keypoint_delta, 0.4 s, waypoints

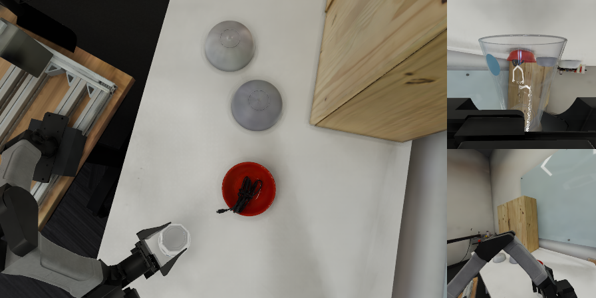R -124 735 -119, 82 21 53, -56 8 83, 70. Camera 916, 0 99 14, 100 0 0

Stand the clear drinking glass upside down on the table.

R503522502496511505501499499
